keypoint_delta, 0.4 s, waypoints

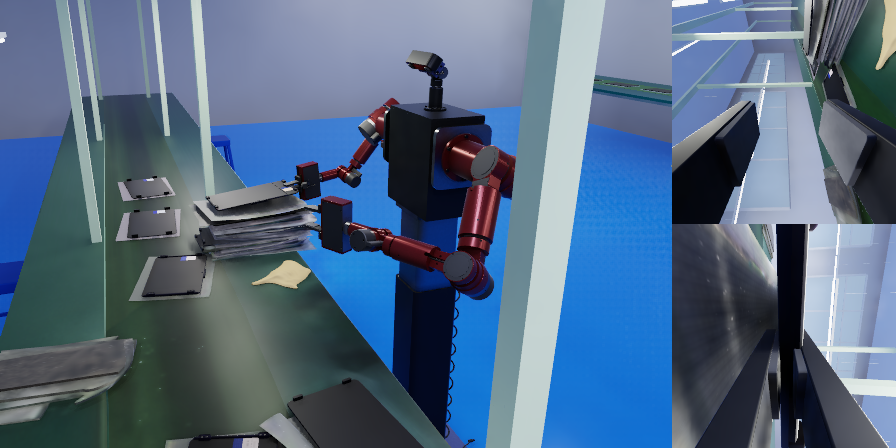R -202 712 2406, -82 8 -56, -8 -100 -4, 6. L -75 591 1684, -73 1 68, 1 100 0, 45. Camera 935, 0 34 94, 100 0 0

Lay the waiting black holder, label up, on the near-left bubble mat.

R499511499502522501498492499 L500500500500504500500495500
